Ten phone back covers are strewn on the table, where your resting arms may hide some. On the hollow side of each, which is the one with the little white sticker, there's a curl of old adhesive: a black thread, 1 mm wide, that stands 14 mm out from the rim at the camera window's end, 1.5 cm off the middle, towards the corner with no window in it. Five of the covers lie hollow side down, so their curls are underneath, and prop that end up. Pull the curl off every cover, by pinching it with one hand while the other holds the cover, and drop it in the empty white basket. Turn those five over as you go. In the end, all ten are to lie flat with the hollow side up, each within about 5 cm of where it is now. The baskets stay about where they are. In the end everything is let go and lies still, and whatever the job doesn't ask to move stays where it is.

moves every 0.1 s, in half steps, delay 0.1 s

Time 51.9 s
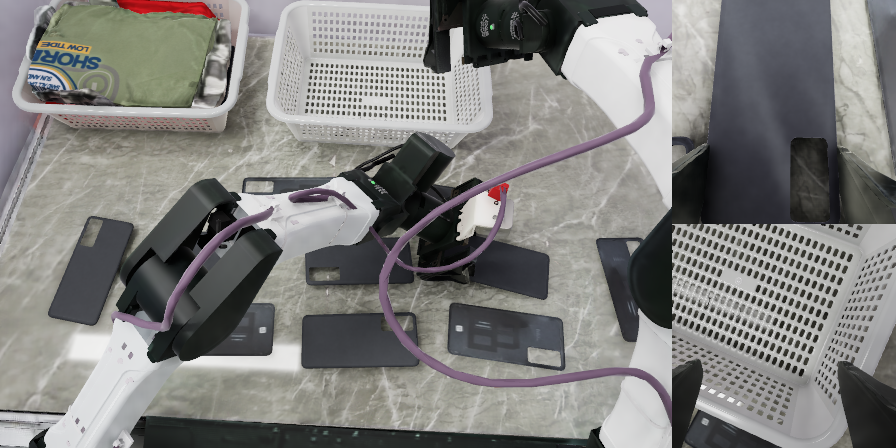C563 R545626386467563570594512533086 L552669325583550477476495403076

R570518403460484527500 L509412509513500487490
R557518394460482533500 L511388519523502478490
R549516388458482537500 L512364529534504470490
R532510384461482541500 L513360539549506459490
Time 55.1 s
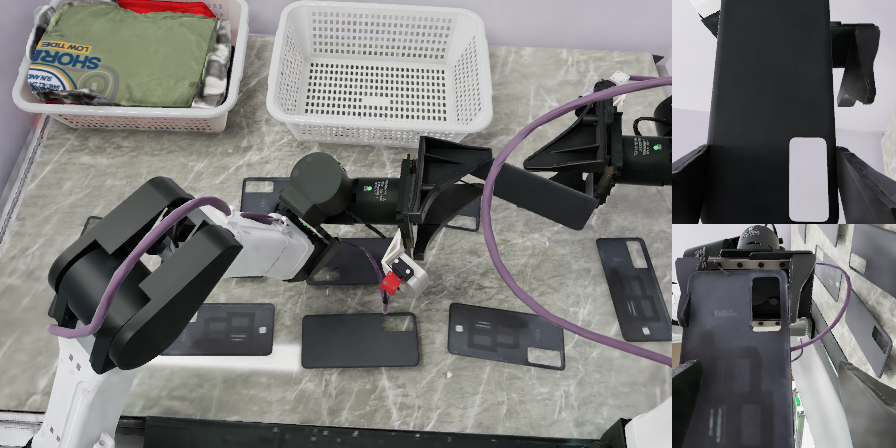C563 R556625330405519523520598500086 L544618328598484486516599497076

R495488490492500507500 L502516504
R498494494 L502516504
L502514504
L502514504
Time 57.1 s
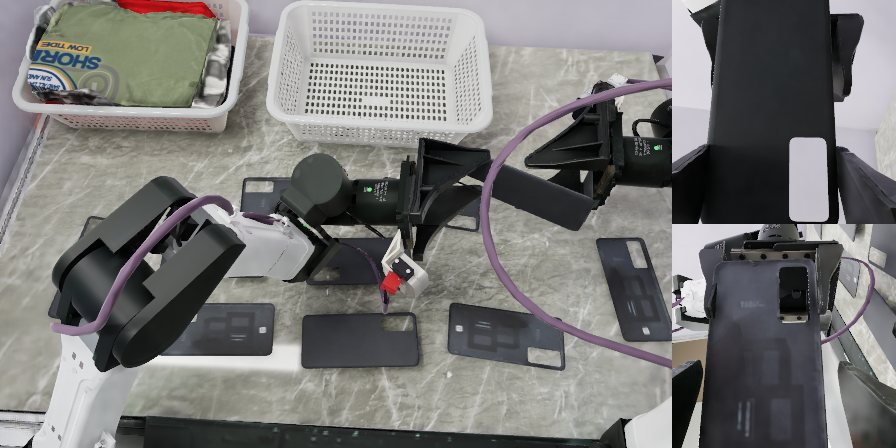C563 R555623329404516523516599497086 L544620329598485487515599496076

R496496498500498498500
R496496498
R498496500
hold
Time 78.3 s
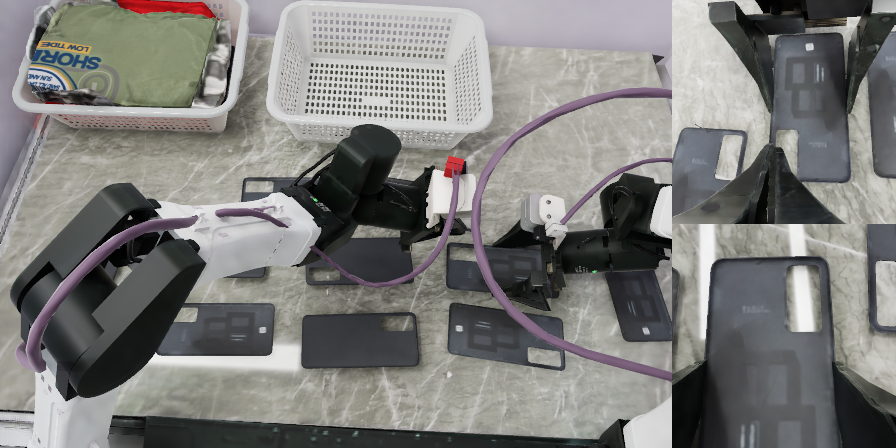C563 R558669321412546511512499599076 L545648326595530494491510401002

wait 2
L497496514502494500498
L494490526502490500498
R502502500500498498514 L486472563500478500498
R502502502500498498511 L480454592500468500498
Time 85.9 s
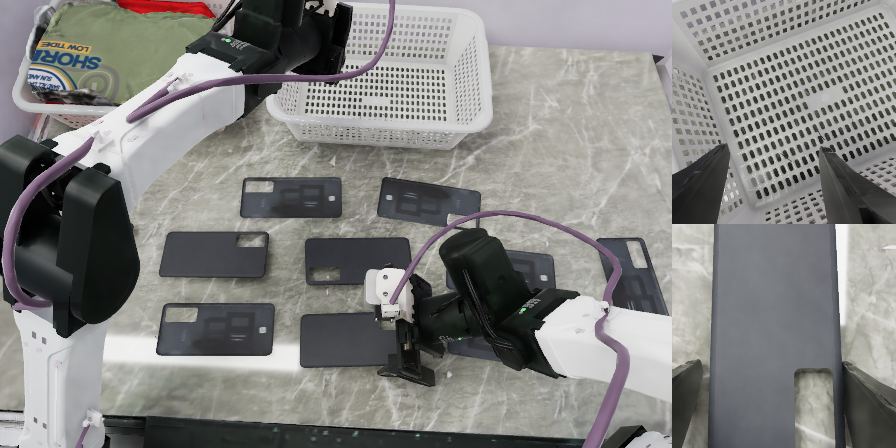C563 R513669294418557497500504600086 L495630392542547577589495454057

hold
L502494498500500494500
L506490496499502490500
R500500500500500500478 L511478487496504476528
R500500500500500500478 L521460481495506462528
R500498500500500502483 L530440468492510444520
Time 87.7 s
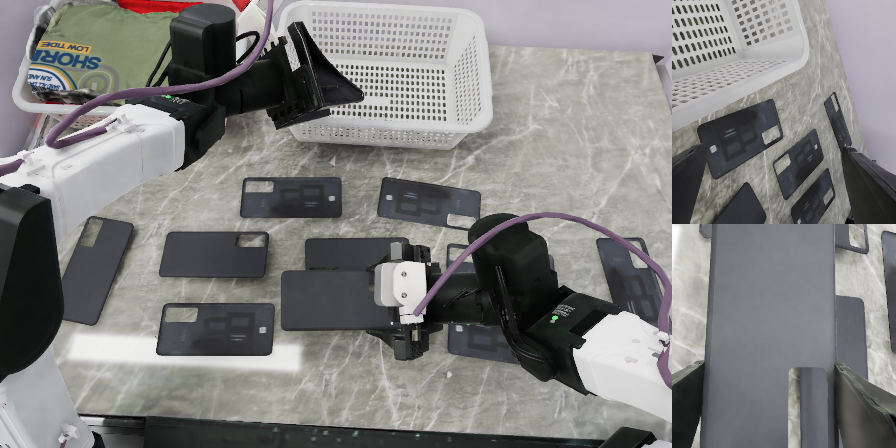C563 R508648303409540512497465593076 L502627363585527546544416467085

R493408549590492522490 L491446394457536451500
R495402540592494520490 L485448391455538455500
R498400536592496520490 L480450387453538459500
R504396530594498520490 L474450383451540463500
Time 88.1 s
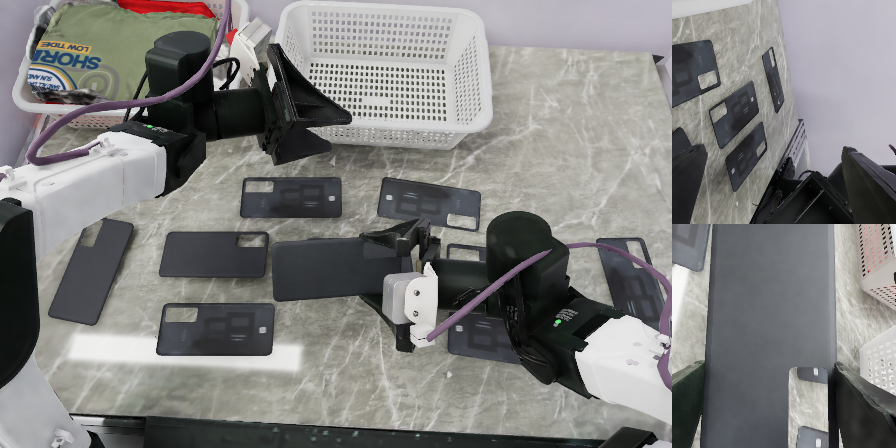C563 R506638309405526519497433574076 L500625348594518530523404486085

R508392528594500520490 L470450380452542465500
R513396519587502518490 L470452384456544471500
R513400513581502517490 L472456388458544475500
R512420505565502514490 L491460398469542480500
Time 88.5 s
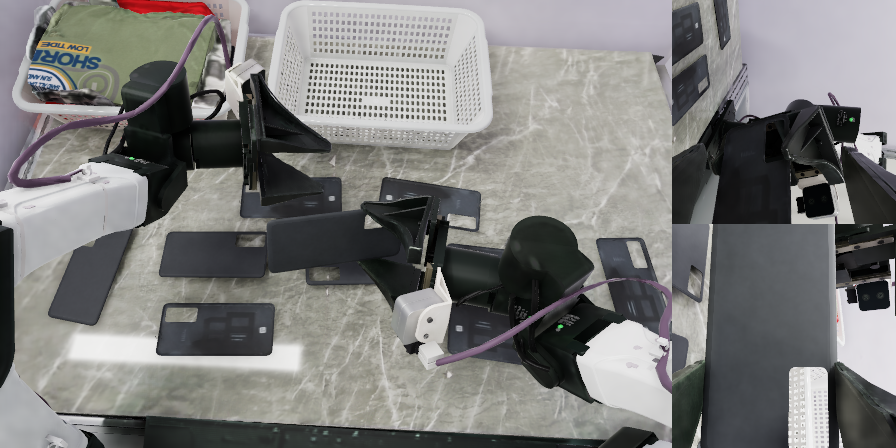C563 R506625313404511525501410543076 L496623333599510512509401509085

R514436499551504511490 L504466406477540486500
R512460495535502508490 L517470425487534489500
R512476493520502505490 L524474436495528492500
R510484493512502505490 L523476450500524494500
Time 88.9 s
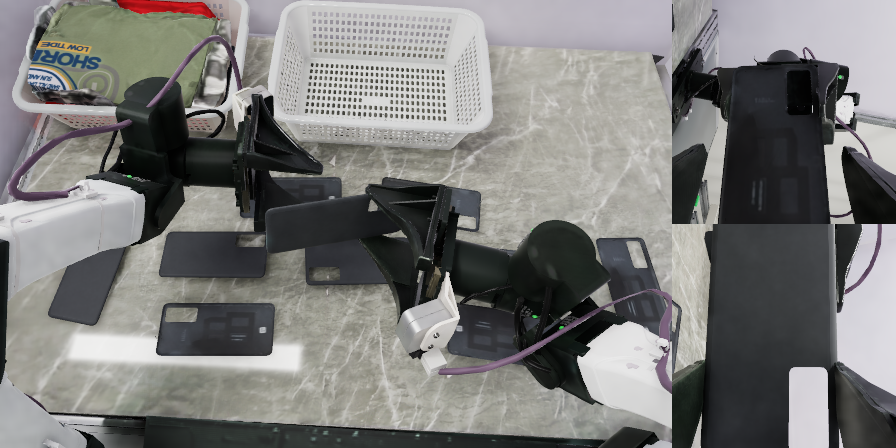C563 R507618314403502526504403523076 L496621322600504498505402521085

R510488493508502503490 L515480461500518496500
R510488493508502503490 L506482474502512496500
R510490493506502504490 L503482480502510496500
R508490495506502504490 L503482480502510496500
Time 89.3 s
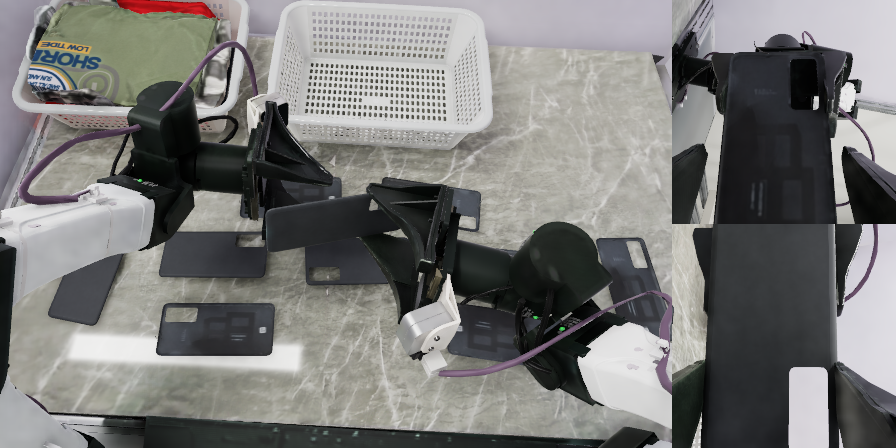C563 R507617314403501526505402520076 L498620319600504493505402521085

R506490498 L503484480502510498500
R504492500 L503484480500510498500
L503486482500510498500
L501492488500506498500
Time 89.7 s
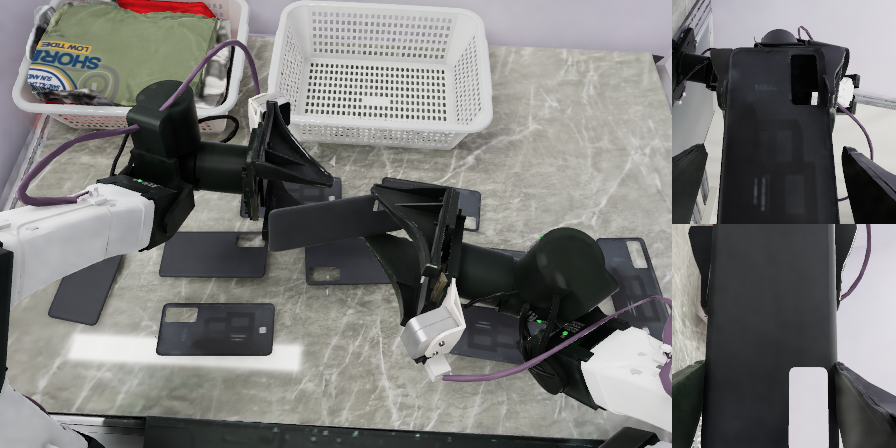C563 R508616313404499526506402517076 L498618318600503491504402520085

L500498496
R500504502
R500504502
R500504502
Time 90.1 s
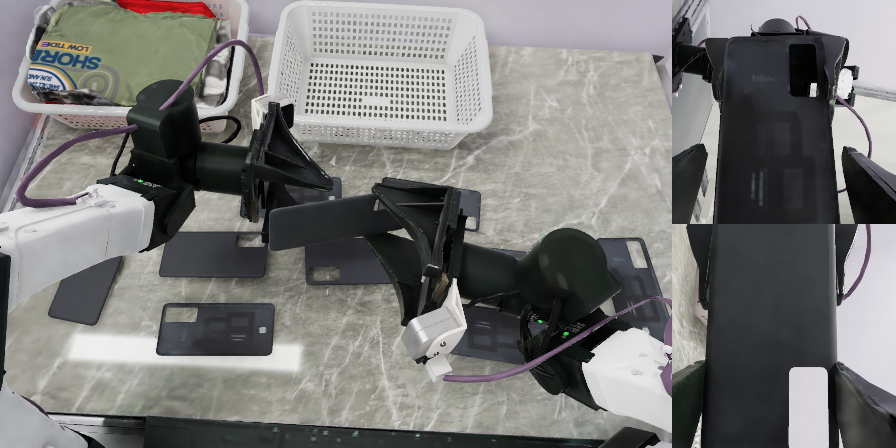C563 R508615313404498526507402517076 L498618316599502489504402521085

R500504502
R500504502
R500504502
R500504502
R500504502
R500504500
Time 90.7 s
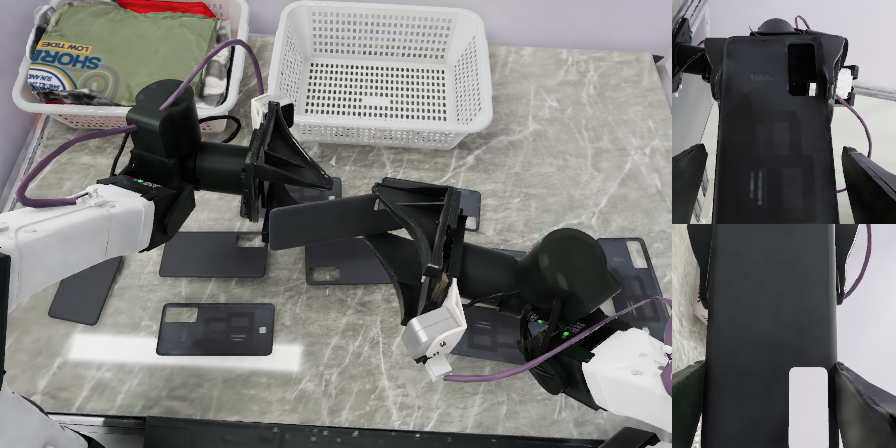C563 R508615313404498527507402517076 L498617316599502489504402520085

R500504500 L502502500
R500504500 L504504498498500502500
L508504493498502502500
L511504489498504502500
L513504487
L513504487498506502500
L513502487
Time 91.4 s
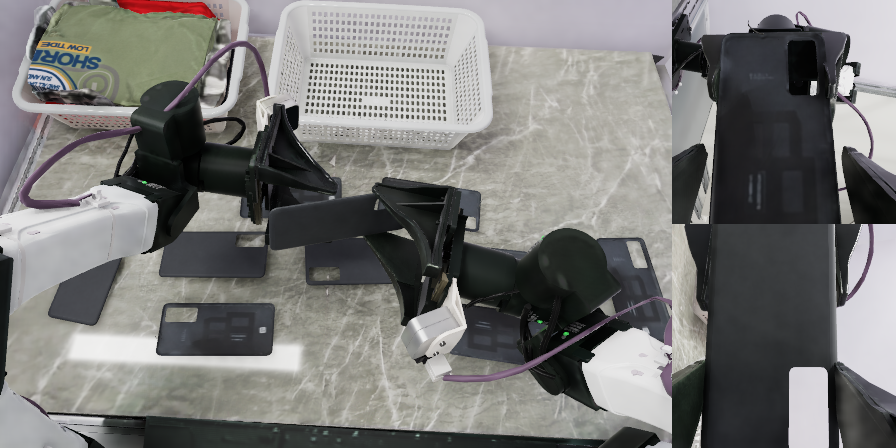C563 R508615313404498527507402517076 L500617315599502487504402520085

L511504489
L509502491500504500500
L508502493
L506502498
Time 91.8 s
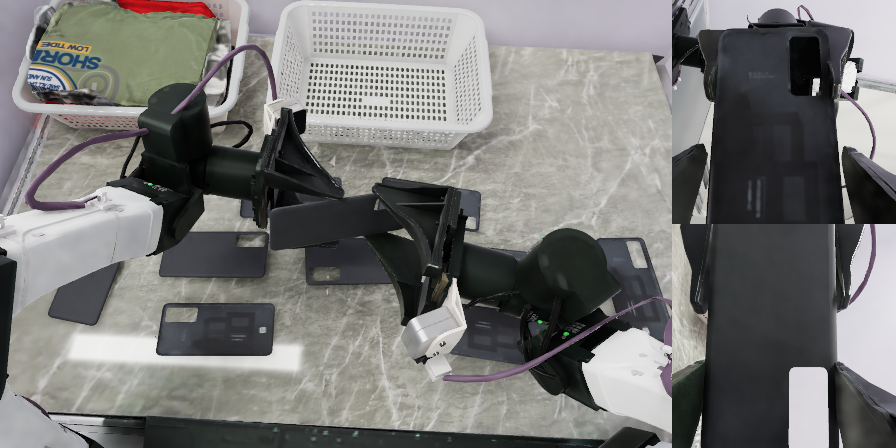C563 R508616313404498527507402517076 L501617313599502485505402520085

L504502498
L502504500
L502504500
L502504500
L502504500
L502504500
L502504500
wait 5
L500502502498500502478
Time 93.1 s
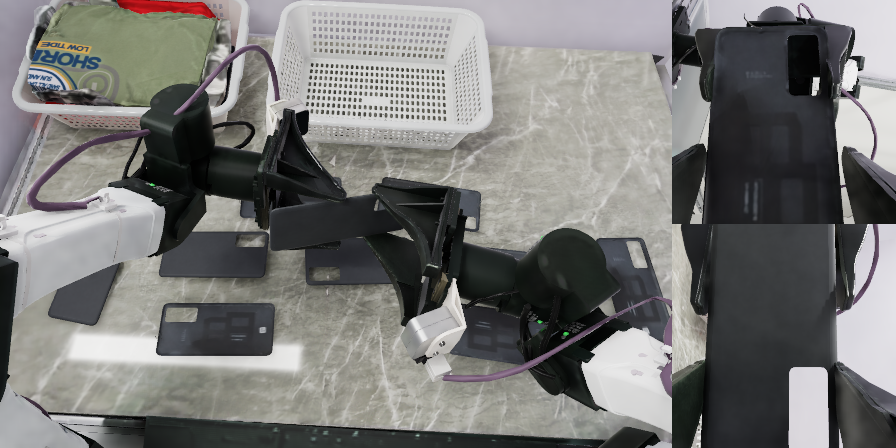C563 R508616313404499527506402517076 L501617313599502484505402520085

L500502500498500502478
L500500500500500502484
L500500500500500500488
L500500500500500500488
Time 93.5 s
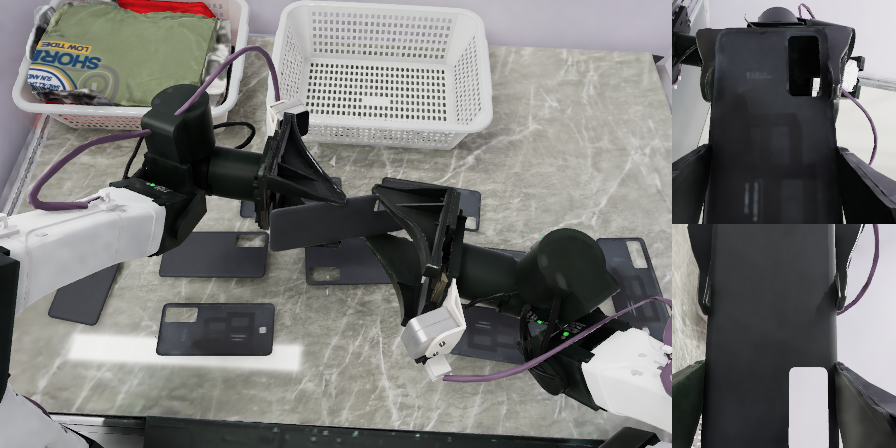C563 R508616313404499527506402518076 L501618313599502484505402520076

L500500500500500500488
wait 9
R500498500500500500514
R500498500500500500511
R500498500500500500510
hold
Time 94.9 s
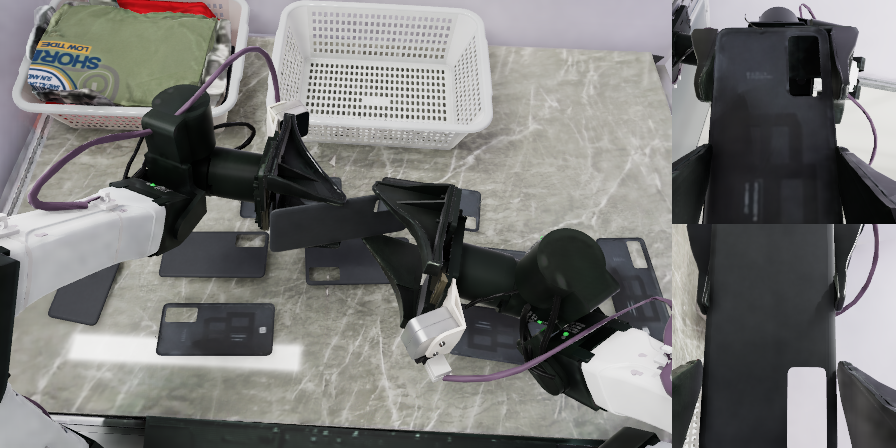C563 R508616313404499527506402518085 L501618313599502484505402521076

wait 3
R498498496500496500500
R495498492
R488500477500484500500
R481500461500472500500
R476502436500456498500 L500504502504498500490
R472504420498446498500 L498510502506496500490
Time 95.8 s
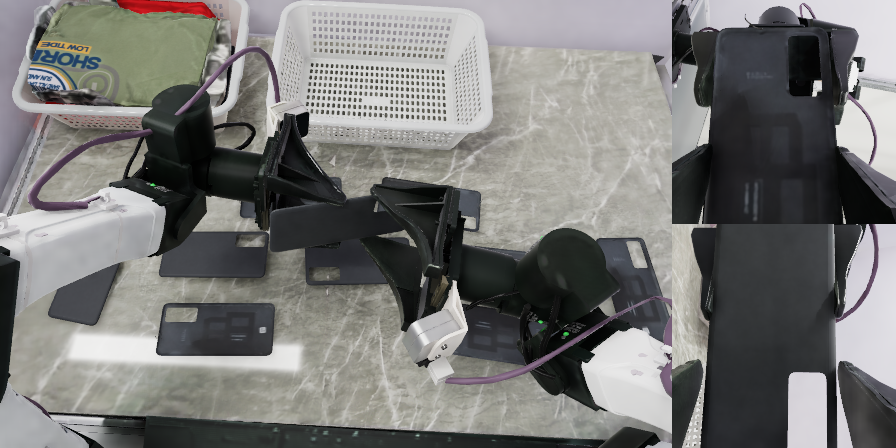C563 R507616311403499522505402518086 L501618313599502484505402521076

R481510423490450495500 L496532504520492501490
R489516433481458493500 L494554504530488502490
R503522460465478490500 L492578505548484505490
R513524481453494489500 L490592507561480508490
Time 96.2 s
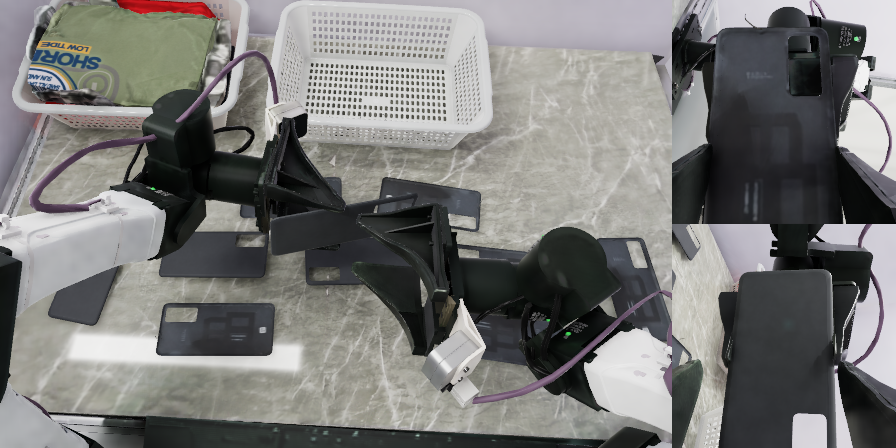C563 R505617303400501503500402521086 L501621313599503486505401513076

R518524499443506488500 L493588509575480509490
R519522507437514488500 L495580510581482511490
R517518511433518489500 L497564510585484510490
R519516513431522489500 L499552508589488510490
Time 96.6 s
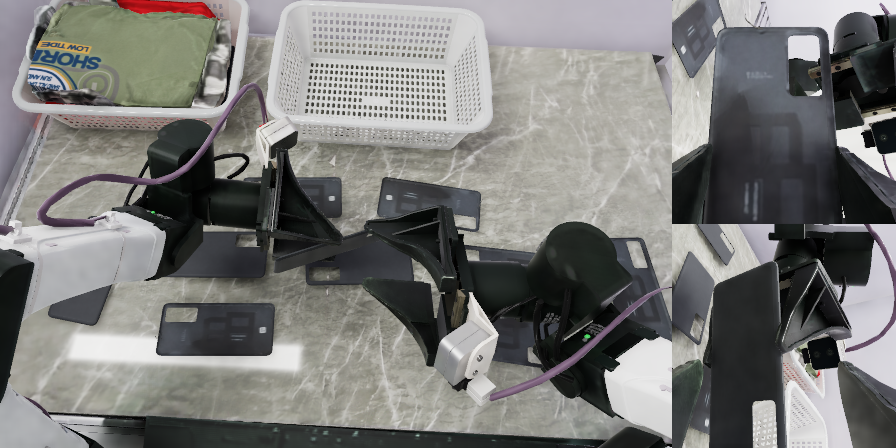C563 R507620302400506505496409541086 L500634313599511495510402484076

R521518513431524489500 L502538506591492510490
R523522510429526489500 L505526508595494510490
R522530506429526489500 L508518505597498509490
R522536502429526489500 L508516503595500512490
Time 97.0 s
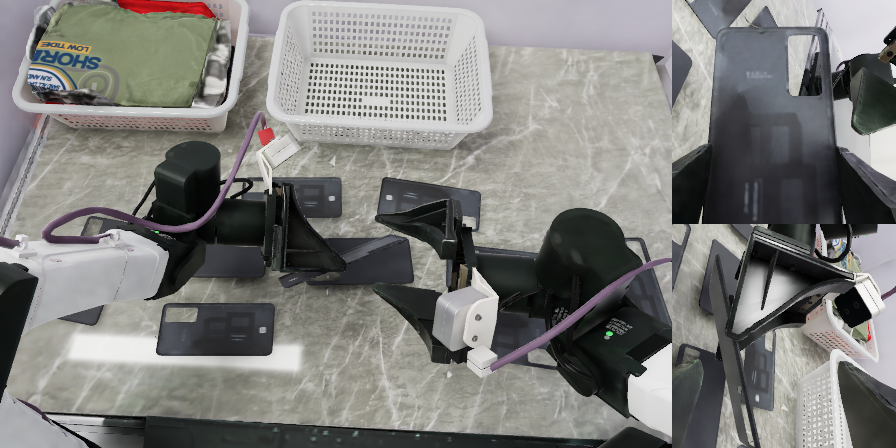C563 R510621304402514513498424565086 L501642313599517502516415450076

R524544500431528487500 L512518497593504512490
R526548496433528487500 L514518493593506512490
R530554494435530484500 L517520483591512512490
R531560490437530482500 L518522477591514512490
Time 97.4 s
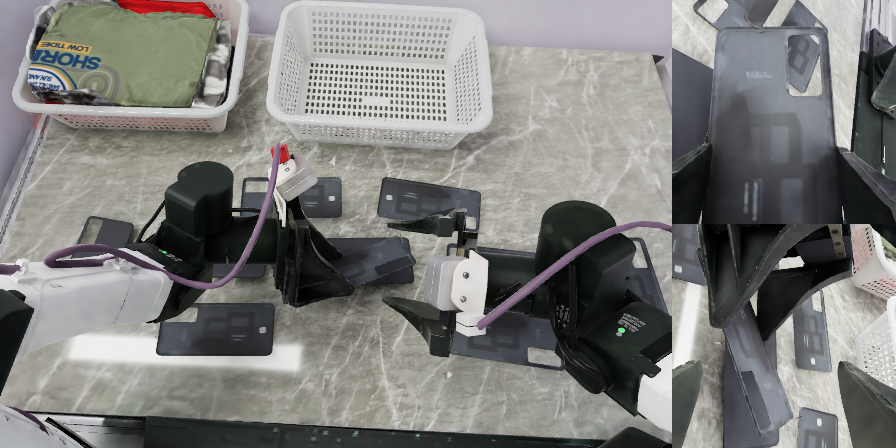C563 R514628305406526520504447585086 L504647310597522504516442420076

R533568488441530480500 L522524466589518512490
R535572484442530478500 L521526458589522512490
R535578482444528478500 L519534457577522511490
R533584480446526476500 L513538459569522511490
